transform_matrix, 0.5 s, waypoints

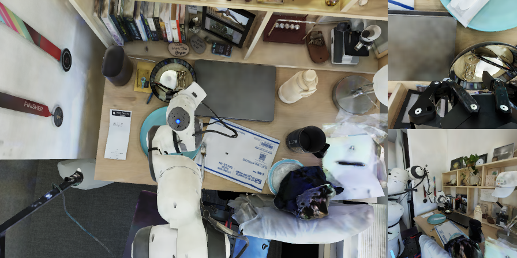R 639 185 113, 43 7 -90, -17 99 0, 59. Camera 392 91 1285, 9 2 -100, 22 -97 0
matrix: -0.885 -0.171 0.432 0.639 -0.156 0.985 0.071 0.185 -0.438 -0.004 -0.899 0.113; gripper: 0.059

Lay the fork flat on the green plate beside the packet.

matrix: -0.973 -0.189 0.133 0.432 -0.188 0.982 0.022 0.095 -0.135 -0.003 -0.991 0.096
